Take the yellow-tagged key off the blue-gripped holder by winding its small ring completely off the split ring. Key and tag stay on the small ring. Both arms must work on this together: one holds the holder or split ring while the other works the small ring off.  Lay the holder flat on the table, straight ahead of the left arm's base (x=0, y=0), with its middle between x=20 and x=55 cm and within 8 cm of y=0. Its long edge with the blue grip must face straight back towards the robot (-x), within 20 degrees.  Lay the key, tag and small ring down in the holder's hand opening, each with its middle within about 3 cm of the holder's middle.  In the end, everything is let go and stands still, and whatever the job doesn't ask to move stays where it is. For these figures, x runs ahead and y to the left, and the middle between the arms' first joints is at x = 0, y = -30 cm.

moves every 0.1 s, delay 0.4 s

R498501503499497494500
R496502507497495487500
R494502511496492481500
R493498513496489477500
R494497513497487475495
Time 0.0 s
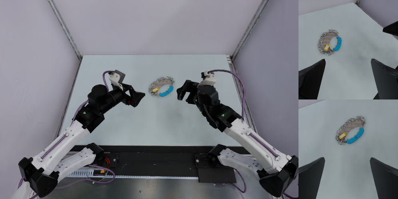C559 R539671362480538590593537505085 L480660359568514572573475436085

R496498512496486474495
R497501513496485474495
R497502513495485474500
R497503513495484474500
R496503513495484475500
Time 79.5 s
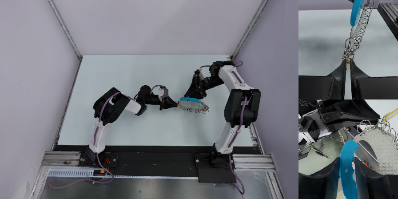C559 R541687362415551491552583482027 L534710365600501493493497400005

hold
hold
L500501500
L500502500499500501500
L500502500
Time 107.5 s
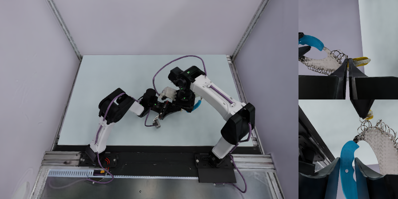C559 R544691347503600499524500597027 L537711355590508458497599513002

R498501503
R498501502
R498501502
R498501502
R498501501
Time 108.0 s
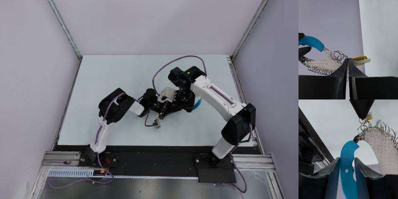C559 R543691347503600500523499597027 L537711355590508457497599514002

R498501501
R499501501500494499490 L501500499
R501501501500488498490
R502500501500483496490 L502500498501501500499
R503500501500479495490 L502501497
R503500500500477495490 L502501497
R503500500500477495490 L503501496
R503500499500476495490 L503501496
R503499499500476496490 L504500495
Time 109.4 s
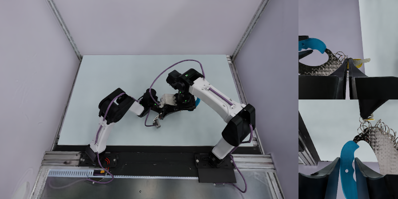C559 R546692349510599503490498600027 L537711355590508458497599514002

R499499496499493499490 L504501495502502499499
R499499495499495499490 L504501495502502499499
R499499496499496500490 L504501496
R499499496499497500490 L504500496
R498499497 L503500498
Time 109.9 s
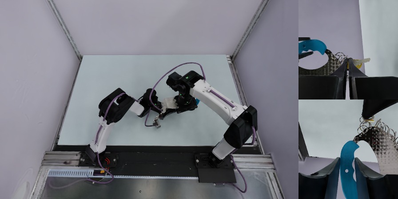C559 R546691349512599506475497597027 L537711355590508458497599514002

R497499499
R497500500
R496500500
R496500500
R496500500
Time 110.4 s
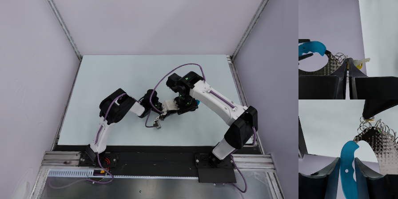C559 R547691348514599505471499596027 L538712353590508456498599516002

R496501500
R496501500
R497501502500496501490 L499499501494500503499
R498501503500491500490 L499499501488500505499
R499501504501486500490 L499498501483500507499
R499501506501483499490 L499497501480499508499
R499501507502482499490 L500497502479498509499
R499501509502481498490 L500497503478497510499
R499502509503480498490 L500497504477497511499
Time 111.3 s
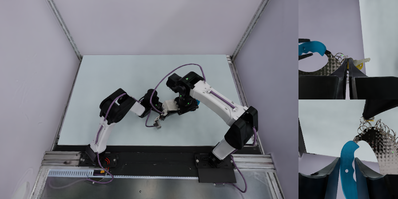C559 R547691348515599505468500595027 L538711353589508455498599512002

R498501510503480498490 L500497504476497511499
R497500509503483499490 L500496504480497509499
R496499508502487500490 L499497505484497508499
R495499506502491501490 L499498505489497506499
R494499505502494501490 L499499505492497505499
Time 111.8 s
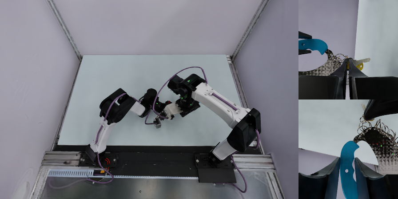C559 R549692349516598509452500588027 L538711353588506453489599492002

R494499505502496502490 L499498505494497504499
R494499504502497502490 L499498505494497503499
R494499504502497502490 L499498504496497503499
R494500504502498502490 L499498504497497502499
R494500503502499503490 L499499504499497501499
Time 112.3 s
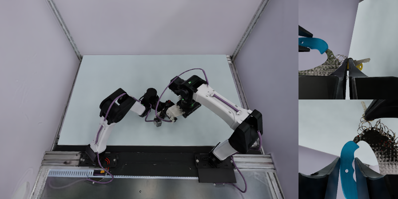C559 R550692350517598511442501582027 L538710353588504452485597481002

R495500503501500503490 L499500504
R495501503 L499501503
R495501502 L499501502
R496501502 L499501502
R496501501
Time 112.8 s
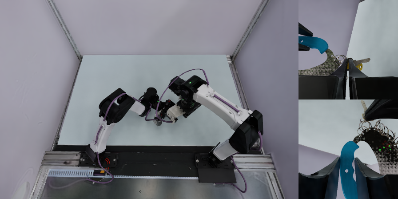C559 R550692350518598512440501580027 L538710353588504453483596476002

R497501501
R497501500
R497501500
R498501500
hold
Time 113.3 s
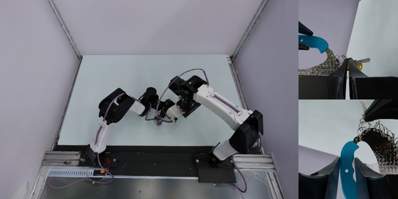C559 R549692351517598513440499580027 L538709354589504454483596476002

hold
hold
hold
R501501500500503500490
R503502499500506500490
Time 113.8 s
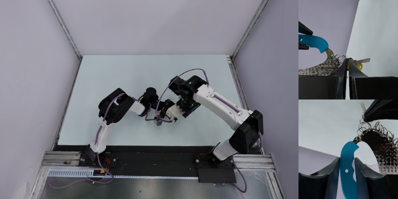C559 R549692351516598513440499580027 L538710354589505454483595476002

R505503498500509500490
R506504497500510499490
R506504498500508499490 L500501499500500500514
R507504498500506498490 L500500499500501500509
R507503499500504497490 L500500499500501500507
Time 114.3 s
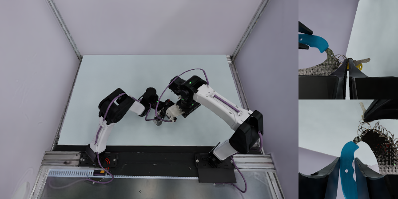C559 R549692351515598513442499581027 L538710354589505454483595476002

R521503487495503490490 L500496503
R531504478490504485490 L498494508503499497500
R536505474488504483490 L498493509503498497500
R536505473488503483490 L499493507503499497500
R535505473488502483490 L500493506503499497500
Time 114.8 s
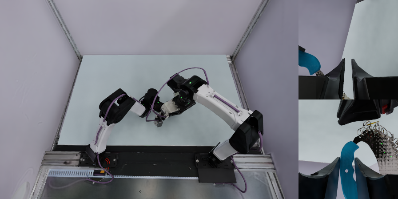C559 R541692356503598521447483583027 L539712351588506452479594473010

R533505474488502484490 L500494506503499497500
R529505476488501486490 L495495507502499498500
R525506477489501488490 L490496507
R520506480490501491490 L491498505
R516505482491500493490 L490498503
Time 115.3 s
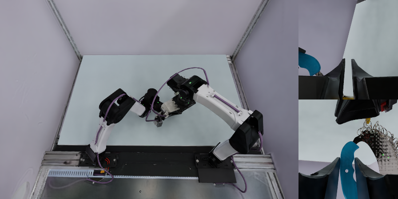C559 R543692356505597522448483584027 L539711352588505453480595474010

R512503486493500495490 L490498500
R507501490495500497490 L490498499
R505501493496500498490 L488498499
R502500496 L488497500
L489496499
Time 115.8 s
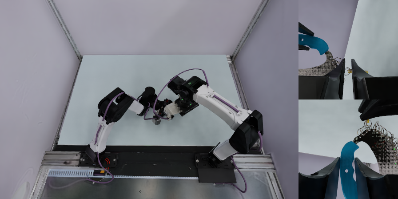C559 R547693352513598516448493585027 L536710355589505454482595475010

L490494498
R498500501 L493494497
R498501502 L495493496
R498500502 L497493496
R498500502 L497493496
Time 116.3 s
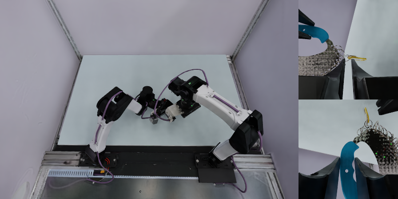C559 R549693350516598512448498585027 L533711357589504454482595474010

R497500501 L498493496
R497500502 L498493496
R497500502 L498493497
R498500502 L499496498
R498499502
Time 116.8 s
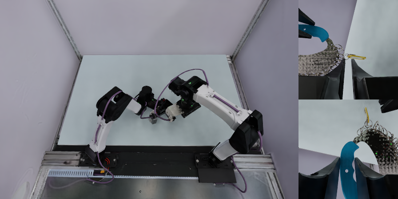C559 R550693350516598512448498586027 L532711357588504453482595475010

R498499502 L500504499
R498499502 L500504499
R498499502 L500502499
R498499502 L500502499
R498499502
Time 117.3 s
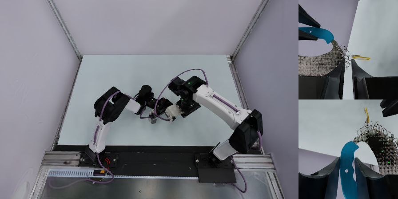C559 R549693350516598511448499586027 L531709356588504453482595476010

R499499501
hold
hold
hold
R498500499499507503490 L500501502499497500500
R497499498498515506490 L500501503497495501500
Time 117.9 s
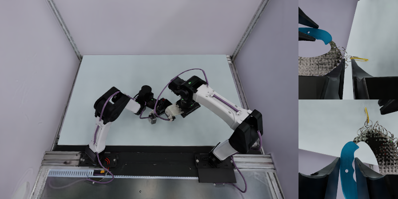C559 R549693350516598512448498586027 L531709356588505453482595475010

R495499497496522508490 L499500505496492501500
R496500495495527509490 L500499508495490501500
R496501492494529509490 L500497509495489501500
R497501489494530508490 L501495510495488501500
R496500488494531508490 L501494510495488500500
R495500488494532507490 L501492510495488500500
R494500488494532507490 L501489510495488499500
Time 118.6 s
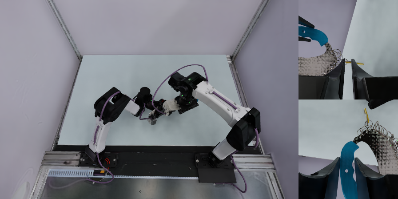C559 R547692352509599510463494593027 L530711356590505457481594471010

R493500488494533506490 L502487509496488499500
R492499489494533505490 L502486507496488499500
R492498491493533505490 L503484506496488498500
R492497492492533505490 L504485506496488498500
R493497493491533506490 L504486506496488498500
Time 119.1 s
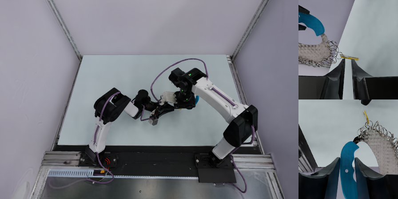C559 R544692351501600505496495600027 L529713358595505468482590461010

R494496493490533507490 L504486506496488498500
R494496493489532507490 L503485506496488498500
R494496494488531508490 L503484506497488498500
R493496494488530509490 L503484506497488497500
R493496494487529510490 L503485505496488497500
